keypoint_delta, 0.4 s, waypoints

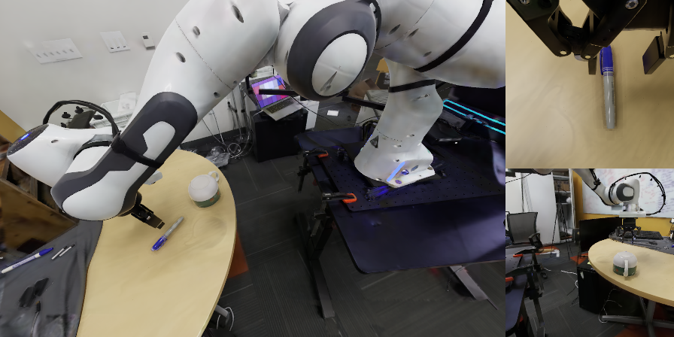R -358 459 261, 6 99 10, -86 0 51, 54. Camera 558, -7 70 71, 100 10 0

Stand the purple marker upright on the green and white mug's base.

R507587508490499507510500491
